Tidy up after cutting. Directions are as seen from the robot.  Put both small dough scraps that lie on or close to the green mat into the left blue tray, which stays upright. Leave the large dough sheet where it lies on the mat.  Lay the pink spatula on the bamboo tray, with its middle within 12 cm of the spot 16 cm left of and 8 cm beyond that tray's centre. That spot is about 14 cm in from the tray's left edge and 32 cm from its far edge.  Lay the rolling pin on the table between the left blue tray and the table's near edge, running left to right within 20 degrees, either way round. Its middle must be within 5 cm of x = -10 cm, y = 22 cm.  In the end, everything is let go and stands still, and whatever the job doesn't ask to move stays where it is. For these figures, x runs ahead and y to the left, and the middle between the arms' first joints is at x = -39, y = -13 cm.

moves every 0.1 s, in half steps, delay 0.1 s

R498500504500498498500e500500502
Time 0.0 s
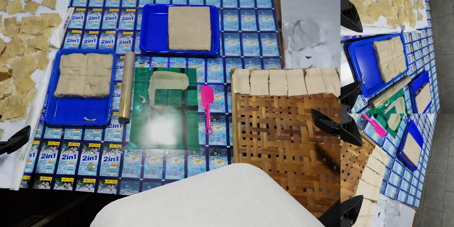C572 R615660311465557575590499543093e585655207 L395664297527561575594499467093e426651190

R487500513500494494500e502500506
R475502527502486490500e503500514
R460504542503478484500e505500522
R448506552503472478500e507498528
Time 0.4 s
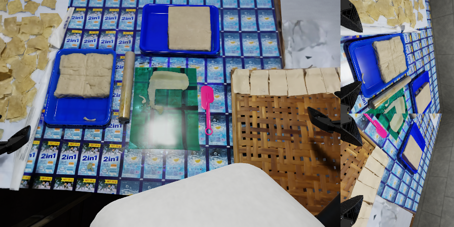C572 R612661314463558573587494549093e585655209 L395664297527561575594499467093e426651190

R431504561507466474500e506498534
R419506566507460470500e506496538
R405510566508456466500e508494544
R391512565510450462500e508494546
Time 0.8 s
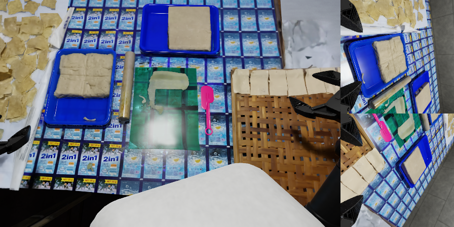C572 R600662324459562567573478565093e586655214 L395664297527561575594499467093e426651190

R381518559510444458500e508492548
R376522552510440454500e510488550
R370530540512438452500e510488550
R369538526512434452500e508486548
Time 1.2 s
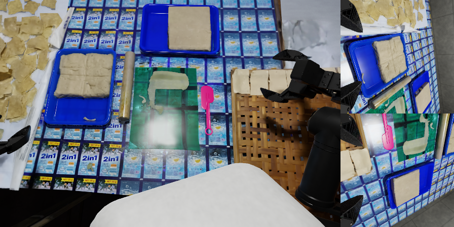C572 R574666337456572553526454585093e588653225 L395664297527561575594499467093e426651190

R371548510510432452500e508484548
R382556499510432450500e508482548
R395566483510430450500e508482544
R411574470508430450500e508482540
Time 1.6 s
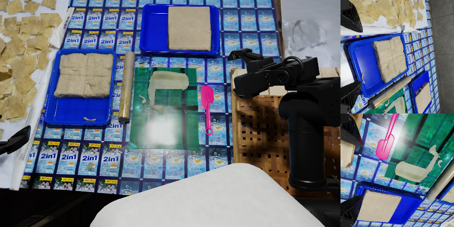C572 R550677338461584539466448579093e590650234 L395664297527561575594499467093e426651190

R432580461506432452500e508482538
R450582454504434454500e508482536
R472582451502440456500e509482532
R488578449500444458500e507482528
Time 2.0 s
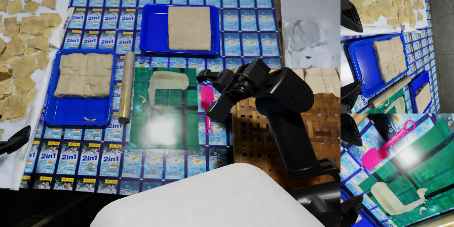C572 R537693329476593527419465548093e591647241 L395664297527561575594499467093e426651190

R504572450498448462500e507484526
R516564457496454466500e507484522
R524554463495460470500e505486518
R523542471497468478500e505490514
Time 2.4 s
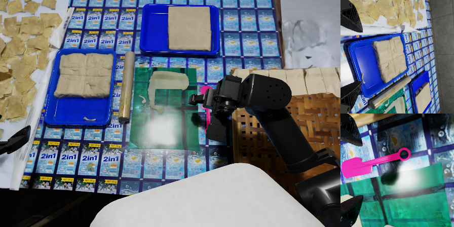C572 R538706320491598520403487519093e593644245 L395664297527561575594499467093e426651190

R519530479499478484500e506492508
R513518487498488490500e504496504
R504506494498494496500e500498504
hold
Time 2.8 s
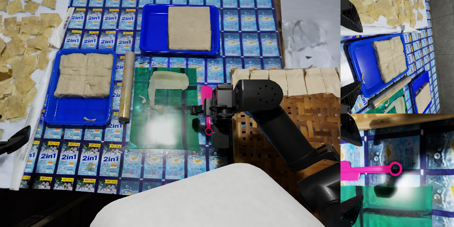C572 R541713315500598517400500502093e593642247 L395664297527561575594499467093e426651190

hold
hold
hold
R500504500502500500460
R502508500502500500460
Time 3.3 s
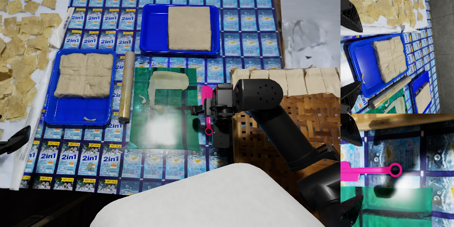C572 R542713316500598517400500502090e593642248 L395664297527561575594499467093e426651190

R500510498500500500460
R502512498500500500467
R502512498500500500481
R500512498500500500490
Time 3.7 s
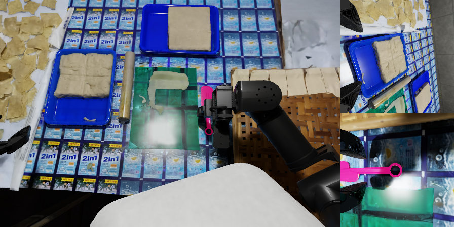C572 R542714316500598518400500502047e594642247 L395664297527561575594499467093e426651190

R500512498
R500512496
R500512496
R500512496
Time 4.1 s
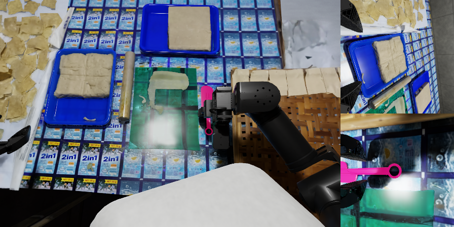C572 R542716316500598519400500501037e593642247 L395664297527561575594499467093e426651190

R500512498
R498510498
R498510498
R498512498
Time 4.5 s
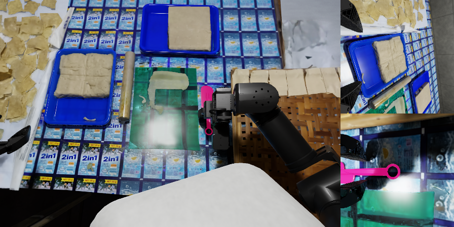C572 R542718316500598518400500501037e593643247 L395664297527561575594499467093e426651190

R498512498
R500500500
R500500500
hold
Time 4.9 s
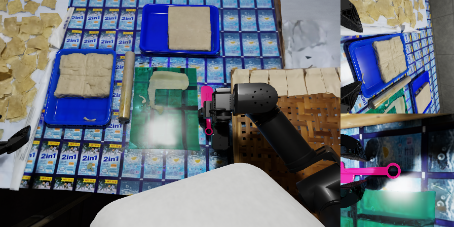C572 R542718316500598519400500501037e593643247 L395664297527561575594499467093e426651190

hold
hold
hold
R500502500502500500463
R500502500502500500463
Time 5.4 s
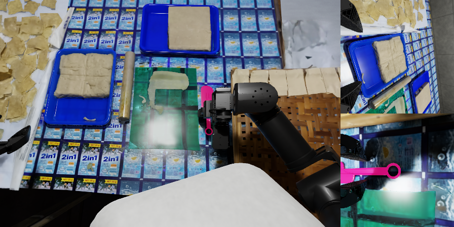C572 R542718316500598519400500502032e593643247 L395664297527561575594499467093e426651190

R498502496500500500473
R500504496498500500488
R500504496498500500488
R502502496500500500488
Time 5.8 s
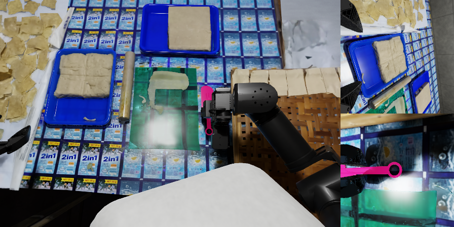C572 R542718317500598519400500502014e593643247 L395664297527561575594499467093e426651190

R502502496
R500502498
R500502498
R502502498
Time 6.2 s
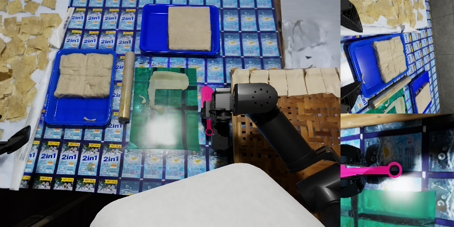C572 R542718316500598519400500501014e593643247 L395664297527561575594499467093e426651190

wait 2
R500482498
R500462498
R522442491500500496490
R545432478502500492490
R560436467502500492490
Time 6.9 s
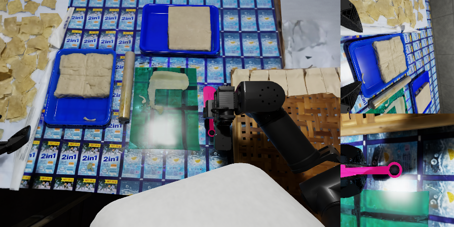C572 R545711313503598517400503501014e596642246 L395664297527561575594499467093e426651190

R562440459502500494490e577470475
R566442459502500492490e585456478
R568442457502498490490
R537464476
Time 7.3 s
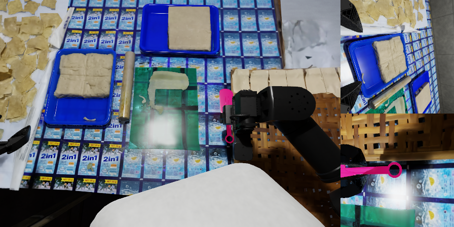C572 R558699304508598518400508501014e609637241 L395664297527561575594499467093e426651190

R512486495
R500494502
R500494504
R500494504
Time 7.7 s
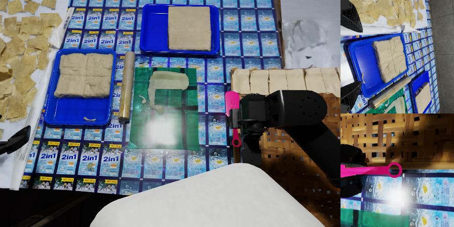C572 R561697302509598518400509501014e613635239 L395664297527561575594499467093e426651190

R500494504
R500496504
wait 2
R519510489500502496490e511496488
R566534459498506492490e540484456
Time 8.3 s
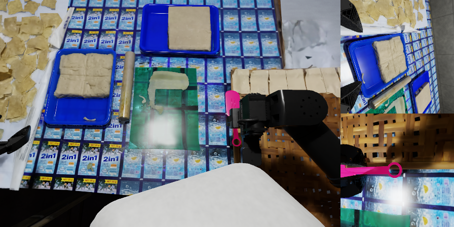C572 R562696302510598518400510501014e615634237 L395664297527561575594499467093e426651190

R612556421497506486490e572464421
R635558400497502480490e584444408
R615544401497494482490e572436421
R575524429497492488490e546450450
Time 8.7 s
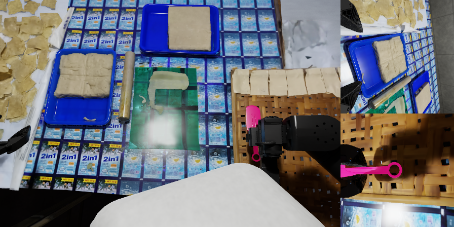C572 R580704291519597518402518505014e625628226 L395664297527561575594499467093e426651190

R530510465498496494490e519476479
R504502490
R498502496
R498502496
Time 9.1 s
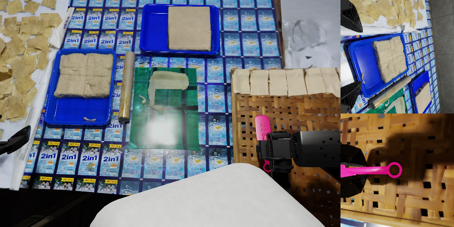C572 R590707282524595518403524501014e631622220 L395664297527561575594499467093e426651190

R498502496
R498502498
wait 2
R500500500500500500524
R500500500500500500524
R500498500500500500520
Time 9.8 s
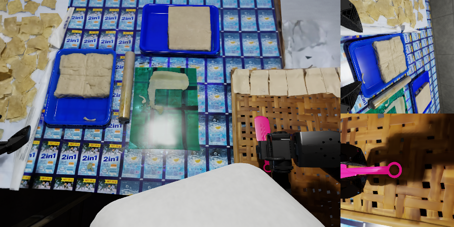C572 R590707282524595518403524501022e631621220 L395664297527561575594499467093e426651190

R500496500500500500508
R500474498
R502452498
R508426496
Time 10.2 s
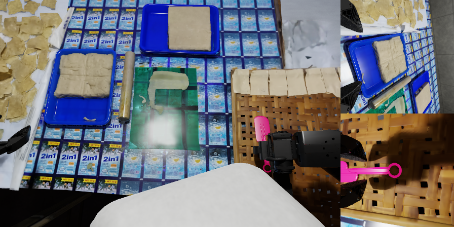C572 R589704281524596517403524501036e633619220 L395664297527561575594499467093e426651190

R514412491e538420506
R517406489e540402508
R515406489
R508442496
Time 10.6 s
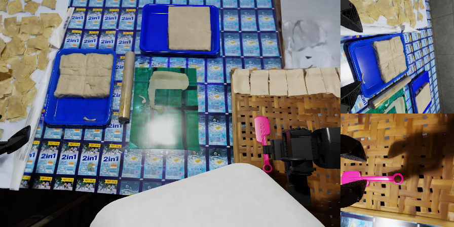C572 R592687278524596517403524501036e639606221 L395664297527561575594499467093e426651190

R504480502
hold
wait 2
L504502502500504504500e496498500
L514510509497514512500e488494497
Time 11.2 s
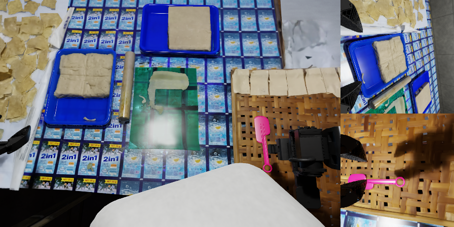C572 R592683278524595518403524501036e640599221 L395664297527561575594499467093e426651190

L529524515493526522500e476490497
L547538516489540532500e466484496
L563554513484552537500e458478494
L578574501480564543500e452474494
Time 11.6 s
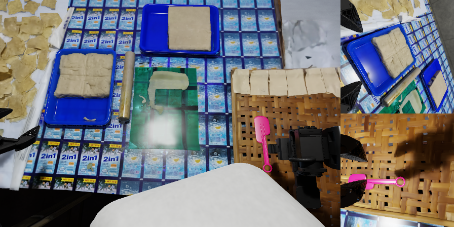C572 R592682278524595518403524501036e640599221 L401669301530569565584514447093e421649189

L587592482478572545500e450470494
L592606460476578543500e450468492
L587616434472580541500e452466494
L576618411470580537500e454466496
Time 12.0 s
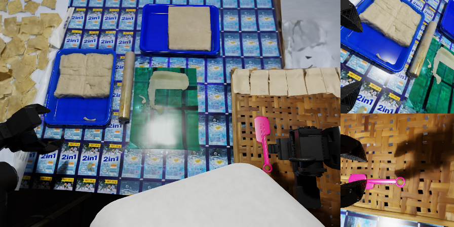C572 R592682278524595518403524501036e640599221 L418687296531587538540524411093e412643188

L563614395471576533500e458466498
L545602388471568527500e462468498
L531584393473558521500e470472501
L514562413479544515500e478478501
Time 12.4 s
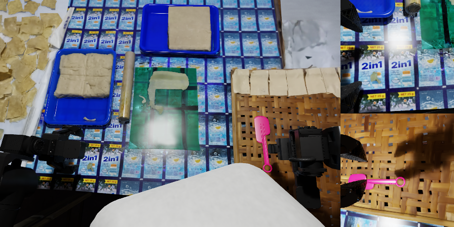C572 R592682278524595518403524501036e640599221 L429708277522597506486509401093e404637187

L507538442486526507500e486486499
L501516474494510504500e494494500
L498504492
hold
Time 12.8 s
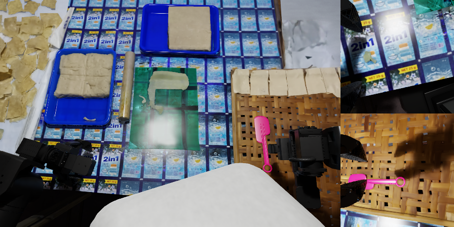C572 R592682278524595518403524501036e640599221 L431714267517598495470500404093e402634188

hold
hold
hold
L502504500500502500460
L504506500500502500460
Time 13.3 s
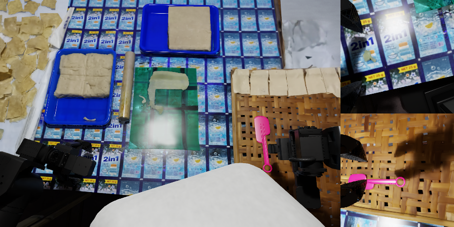C572 R592682278524595518403524501036e640599221 L431714267517598495470500405091e402634187

L504510500500502500460
L504508500500500500473
L502510498500500500488
L502510500500500500495e490492508
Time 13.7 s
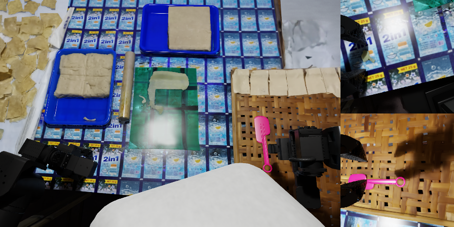C572 R592682278524595518403524501036e640599221 L431716267516599495469500405048e401634188

L502512498e490492510
L500508498
L500508498
L500510500
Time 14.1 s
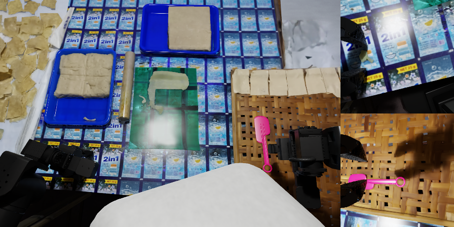C572 R592682278524595518403524501036e640599221 L432717267516599495469500405045e400633188

L500512500
L500508500
L500508500
L500500500
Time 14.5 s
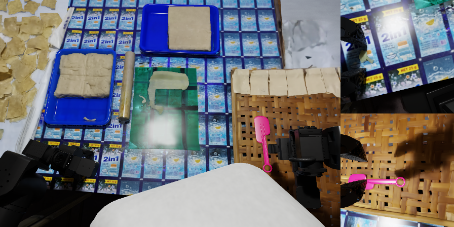C572 R592682278524595518403524501036e640599221 L432718267516599495469500405045e400634189

hold
hold
hold
L500502500500500500460
L500502500500500500460
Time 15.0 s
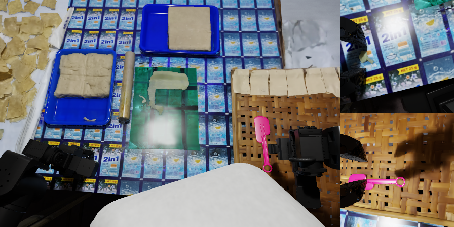C572 R592682278524595518403524501036e640599221 L431718267516599495469500405041e400634189

L500502500500500500464
L500500498500500500476
L500498498500500500476
L500500498500500500476
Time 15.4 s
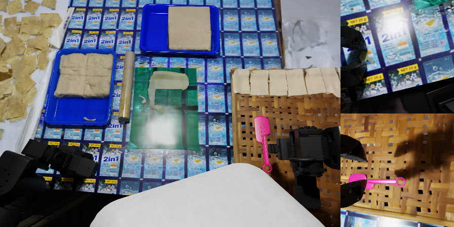C572 R592682278524595518403524501036e640599221 L432718267516599495468500405025e400634189

hold
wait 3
L500486502
L500472502
L491448532500486494490
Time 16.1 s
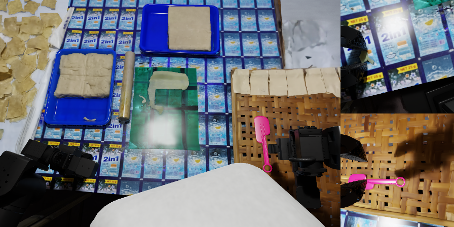C572 R592682278524595518403524501036e640599221 L432716267516599495468500405025e400634189

L481432561500474490490
L472428591504468490490
L472434595505468488490e483496559
L472436595503468488490e479488565
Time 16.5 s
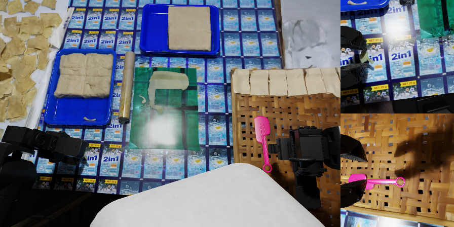C572 R592682278524595518403524501036e640599221 L428704279524597498486502401025e400634195

L466436595500470490490
L472438593501470488490
L474436595503470488490e487482569
L476436595503470488490e483472571
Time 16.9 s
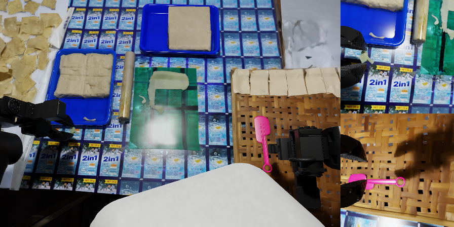C572 R592682278524595518403524501036e640599221 L422691297532595505509502400025e398633208

L468436593500470490490
L484462555500482494490
L497486520
L506502500
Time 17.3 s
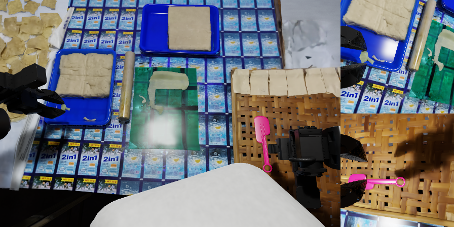C572 R592682278524595518403524501036e640599221 L418682311535593511525502403025e396630219

L504502500
Le496494500
Le494494500
L496508504e500500502
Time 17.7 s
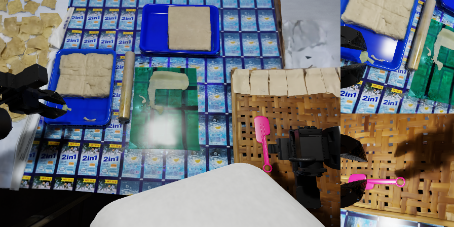C572 R592682278524595518403524501036e640599221 L418682311536593511525502403025e396630219

L489532518502494498490e510510508
L482566533502490494490e521518517
L482594537500488494490e529524527
L486608535498486494490e537528534
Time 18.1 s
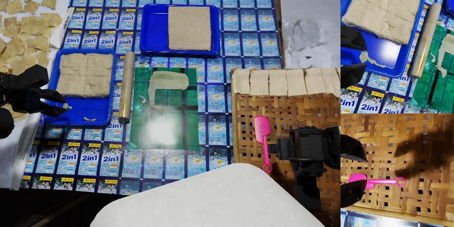C572 R592682278524595518403524501036e640599221 L416688315537592513528503404025e398631220

L497612530496488494490e538526536
L505606522496490494490e537522534
L509586514498492496490e531516527
L508554506e519510515
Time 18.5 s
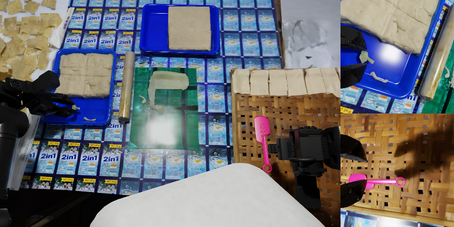C572 R592682278524595518403524501036e640599221 L414712321539591516537501407025e405636227

L504520502e508504506
hold
hold
hold
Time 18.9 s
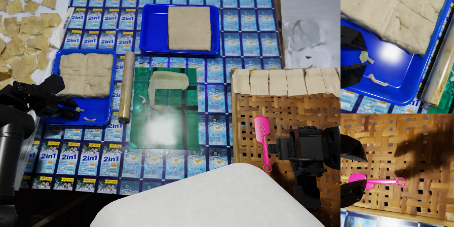C572 R592682278524595518403524501036e640599221 L415717322539591516538500407025e408638229

hold
L500498502500500500540
L500498502500500500540
L500498500500500500536
L500496498500500500518
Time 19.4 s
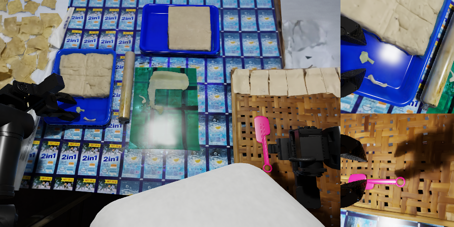C572 R592682278524595518403524501036e640599221 L415716322539591516538500407053e408637229

L500488498500500500506
L498480498
L502472504502482498500
L508470506504466496500
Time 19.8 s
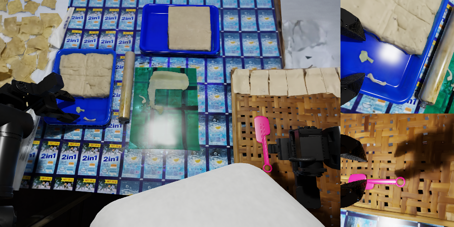C572 R592682278524595518403524501036e640599221 L415714322539591517540500408064e407638228

L522472511506462496500
L529476513506464496500
L533476516506462494500
L531478515506462494500
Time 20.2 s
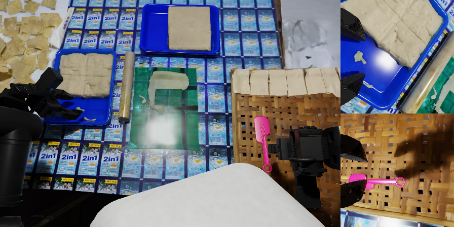C572 R592682278524595518403524501036e640599221 L417709324535589528561501420064e410642223

L531478515508462496500
L531476515508462496500
L524484509504478496500
L512492505502494498500
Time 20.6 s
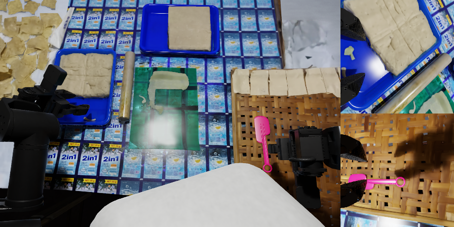C572 R592682278524595518403524501036e640599221 L423705327527587542581503442064e419648221

hold
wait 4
L500500504e500500502
L505500512502496498500e506502504
L513500521506492496500e514504507
